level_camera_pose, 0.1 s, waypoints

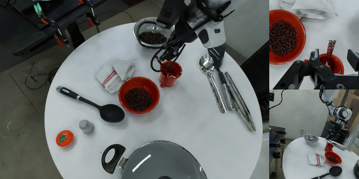R 109 417 360, -36 92 13, 34 0 94, 51. Camera 579, 0 89 45, 100 0 0
R527604340464592513534500594051

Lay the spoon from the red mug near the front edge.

R525611342466593512534500594041
